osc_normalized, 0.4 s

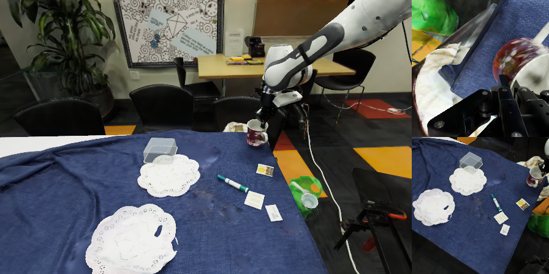R 515 -492 104, 2 1 -100, 62 78 2, 6. Camera 507 347 588, 27 -78 -57, -95 -32 -1

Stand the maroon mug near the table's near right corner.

[0.000, 0.001, 0.005, -0.002, 0.001, 0.003, 1.00]
